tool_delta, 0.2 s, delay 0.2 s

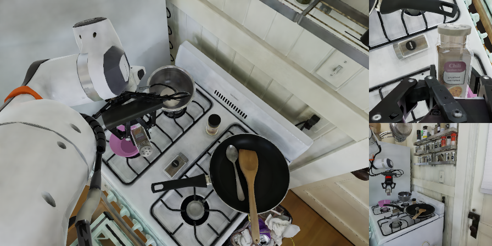R -135 683 225, 17 89 -42, -91 -3 -42, 42. Camera 902, -1 93 37, 100 1 0

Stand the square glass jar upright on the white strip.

R522531570566559432460
